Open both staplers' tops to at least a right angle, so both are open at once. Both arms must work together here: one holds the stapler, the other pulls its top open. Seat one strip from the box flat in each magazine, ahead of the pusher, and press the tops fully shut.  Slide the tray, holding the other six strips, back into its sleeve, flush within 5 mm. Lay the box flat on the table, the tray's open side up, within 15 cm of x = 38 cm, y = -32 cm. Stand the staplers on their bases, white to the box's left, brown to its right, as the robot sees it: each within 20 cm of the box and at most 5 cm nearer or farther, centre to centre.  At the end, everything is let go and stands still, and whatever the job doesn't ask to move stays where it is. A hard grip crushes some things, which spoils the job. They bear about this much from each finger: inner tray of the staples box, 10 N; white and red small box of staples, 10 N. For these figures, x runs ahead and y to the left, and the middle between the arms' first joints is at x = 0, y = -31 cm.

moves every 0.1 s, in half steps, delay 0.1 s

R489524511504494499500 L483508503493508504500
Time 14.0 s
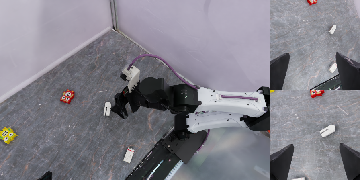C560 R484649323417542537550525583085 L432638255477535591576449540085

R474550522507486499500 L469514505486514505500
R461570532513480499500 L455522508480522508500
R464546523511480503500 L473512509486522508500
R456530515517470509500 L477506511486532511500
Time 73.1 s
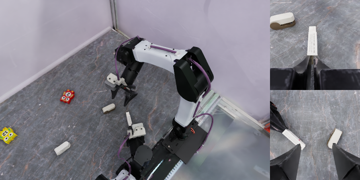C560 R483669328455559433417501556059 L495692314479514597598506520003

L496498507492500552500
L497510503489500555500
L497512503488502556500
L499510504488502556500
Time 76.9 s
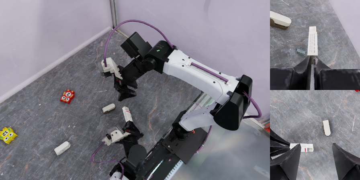C560 R482649329429566474469505595059 L494679315473509596575439526003

L413480487494490442500
L408490486491490442500
L413510482490492443500
L415526479485494445500
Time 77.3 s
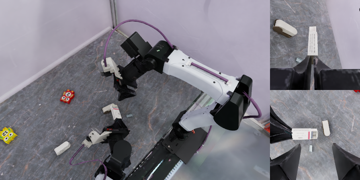C560 R481649329429566474469504595059 L481672315469515594553420530003

L420534477484494443500
L420534477485494442500
L423538478487494440500
L424544476490494440500
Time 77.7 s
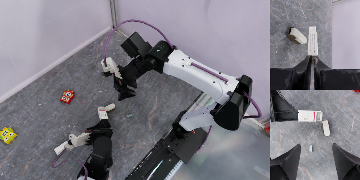C560 R481649329429566474469504595059 L467675314468527591529411536003

L428552475490496443500
L437554475491498448500
L448548478492500455500
L473534484495502466500
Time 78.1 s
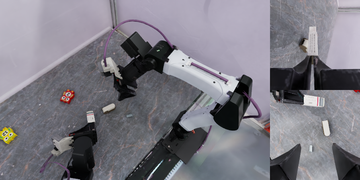C560 R481649329429566474469504595059 L453681313470537588505409540003

L486536486496504476500
L493544487495504480500
L488550484495502483500
L483544486497500486500
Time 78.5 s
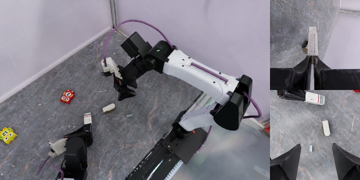C560 R481649329429566474469504595059 L450685312475542587495409542003

L486532486499500487500
L490520490502502490500
L493516490500502492500
L496520490500502494500
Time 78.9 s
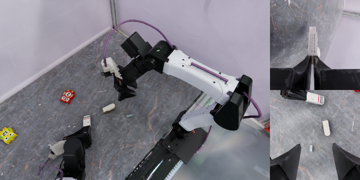C560 R481649329429566474469504595059 L448689312476543587491410543003

L497526489
L497532486
L497524486
L496516487
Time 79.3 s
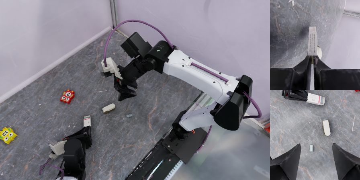C560 R482649329430566474469505595059 L448692312476544587491410543003

L496508490
L496506490
L497510489
L496510487
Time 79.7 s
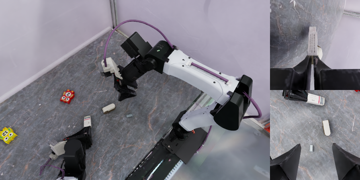C560 R482649329430566474469505595059 L448692312477543587491410542003

L496510490
L496506493
hold
hold
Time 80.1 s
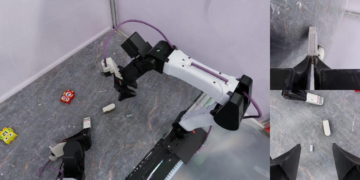C560 R482649329430566474469505595059 L447693310477544587490410543003

hold
hold
hold
L500500500500498500496
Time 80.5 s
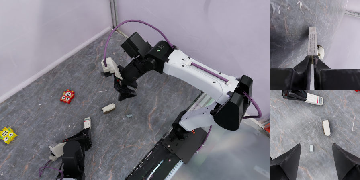C560 R482649329430566474469505595059 L448693310478544587489410543003

hold
hold
hold
hold
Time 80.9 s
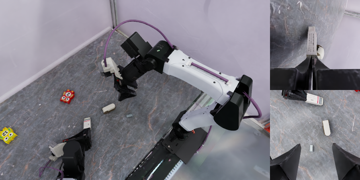C560 R482649329430566474469505595059 L448693310478544587489410543000

L502506493500500500508
L502512484
L503516477
L506518477
L506516480
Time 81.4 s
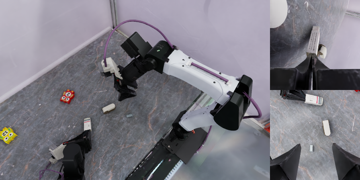C560 R482649329430566474469505595059 L448695308478545587488411543000

L507516482
R476516490503500489507 L507510479
R454532481506502477507 L509506478
R447536482509504475505 L509500483
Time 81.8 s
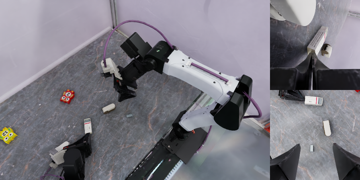C560 R481649327431567472467505594063 L447698304477546586488411544000

R435542496513510471507 L510488482
R431540509517516472507 L510476479
R432532513519516476505 L510470479
R428538506520516475508 L507448487
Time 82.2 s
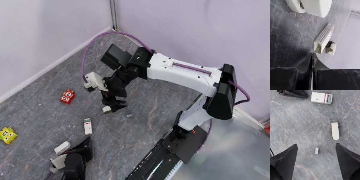C560 R473657321444578471465509593072 L449699299477546586488411545000

R428544506520516472507 L507438493
R432538507520516475505 L506448492
R432548505519514473506 L506452486
R439554503519516471506 L506460483491500503500
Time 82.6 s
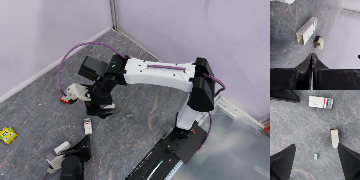C560 R463664318455586477466508594079 L449689299477541588488409539000

R442552500519514471500 L504464485490500501500
R442560498519514471500 L509462463491500503500
R449564496517512469500 L509464444493500501500
R452562499519512471500 L512468429493500501500
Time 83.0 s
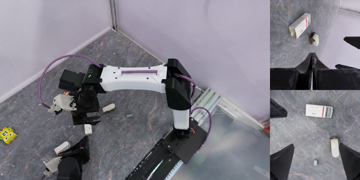C560 R453672315466593482469507595084 L450681296477541588488409540000

R459562501517512475500 L508488417490500501500
R469556502516510479500 L507508421486498503500
R477548505513510482500 L507522427483498503500
R479538507512508486500 L505524436486498503500
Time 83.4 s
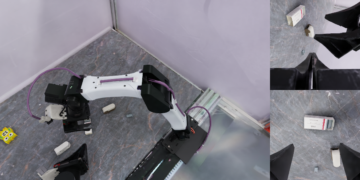C560 R447681312477596487471506595084 L451674285478539589488408538000

R480532508511508489500 L502522448487498501500
R489530508511508492500 L499524465489498503500
R496528510510506493500 L499522479489500503500
R497526511509506494500 L499520487489500503500
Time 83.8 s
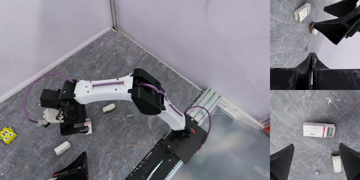C560 R444686311480597488472506596084 L452675279477541588488409539000

R497528511509506494500 L500518489490500501500
R496534513509506494500 L503514492493500501500
R494538511510506496500 L504510493494502503500
R494534511509504497500 L500508494
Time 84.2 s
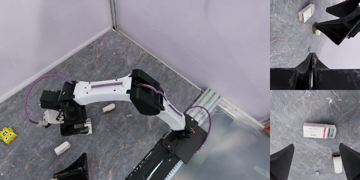C560 R444687311482598488473506596084 L452677278477543587488410542000

R496530513509504497500 L499504496
R496524513509504497500
R497522511509504497500
R497522511509504497500
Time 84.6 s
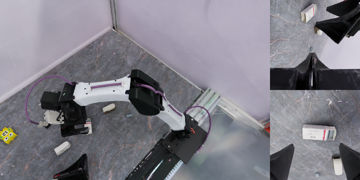C560 R444688311481598489473506596084 L452677278477544587489410543000

R497522511509504497500
R498520510507504496500
R498514507506502497500
R500504503
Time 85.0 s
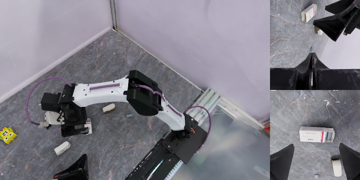C560 R444691312483598491474504596084 L452677278477545587489410543000

R499496501
R497494500
R499494499
R500494500
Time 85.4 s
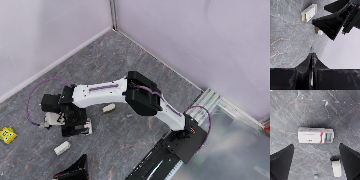C560 R444692313483598493474503597084 L452677278477545587490410543000

R499494499
R499494499
R500494500
R500496500
R499496499
R500508500499506501500
R501520501500510500500
R501522501500510500500
R501524501500508500500
R499524501
R500526503
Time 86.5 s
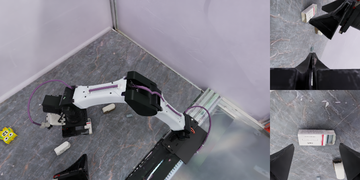C560 R444694313483598493478503597084 L452677278477545587490410543000

R500522503
R500522503
R500524503
R500530503
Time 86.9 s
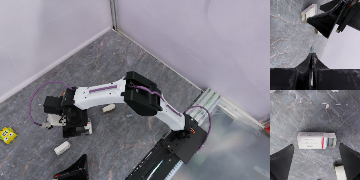C560 R444696312482598493478503598084 L452677278477545587490410543000

R503528503
R501522504
R503520503
R503518503
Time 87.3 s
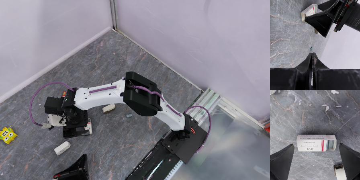C560 R443697312481598493478503598084 L452677278477544587490410543000

R506518503
R506518503
R504514501
R501508501
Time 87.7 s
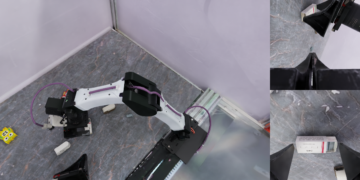C560 R444699313482598493479503598084 L452677278477544587490410543000

hold
hold
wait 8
R500496500501500501495
R500496500501500501495
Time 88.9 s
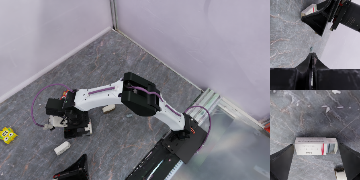C560 R444700313483598494479503598084 L452677278477544587490410543000

R500498500500500500495
hold
hold
hold
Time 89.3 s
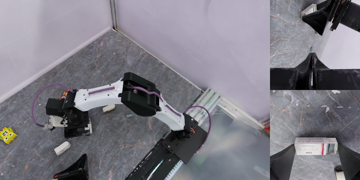C560 R444700313483598494479502598079 L452677278477544587490410543000

R500496500500500500495
R500496500500500500495
R500496500500500500495
R500496500500500500495
R500498500500500500495
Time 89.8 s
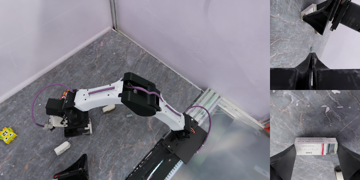C560 R444700313483598494479502598073 L452677278477544587490410543000

R500498500500500500495
R500498500500500500495
R500498500500500500495
R500498500500500500495
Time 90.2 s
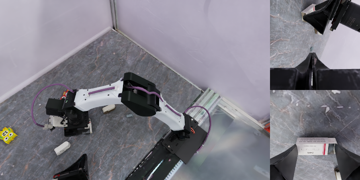C560 R444700313483598494479502598067 L452677278477544587490410543000

R500498500500500500495
hold
hold
hold
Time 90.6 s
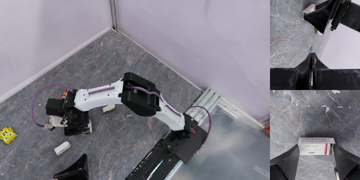C560 R444700313483598494479502598062 L452677278477544587490410543000

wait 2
R500498500500500500495
R500498500500500500495
R500498500499500501495
R499498499499500501495
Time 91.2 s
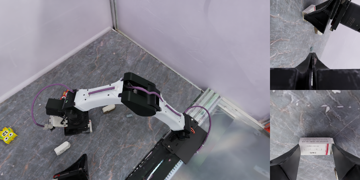C560 R444700313483598494479503598058 L452677278477544587490410543000

R497498500500500503495
hold
hold
hold
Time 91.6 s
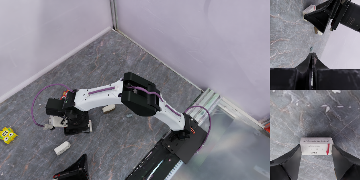C560 R444700313483598494479502598055 L452677278477544587490410543000

hold
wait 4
R500498500500500500525
R500498500500500500525
R500498500500500500519
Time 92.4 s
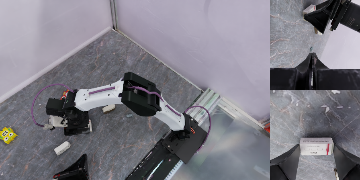C560 R444700313482598494479502598069 L452677278477544587490410543000

hold
hold
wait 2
R500474500 L494500503503510509514
R501450499 L486498505504522518507
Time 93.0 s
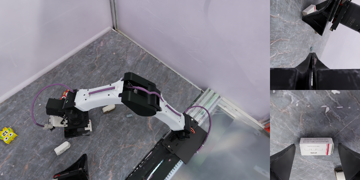C560 R444700313482598494479502598079 L452677278477544587490410543001

R501426499 L479498507505534528507
R501410499 L476498507506542535500
R503418494494494511500 L487496507506550538508
R507436487488488520500 L496494507508554540506
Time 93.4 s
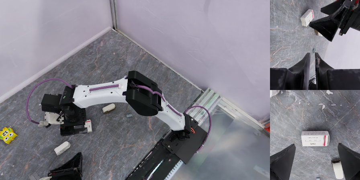C560 R442690313479598494479501598079 L447677279481541589503409542009

R510460482483484528495 L498492507509556541509
R498478475478478535495 L497488508512556541506
R482490478477476542495 L496484510515556541509
R469494483477476548495 L496476513515558541506
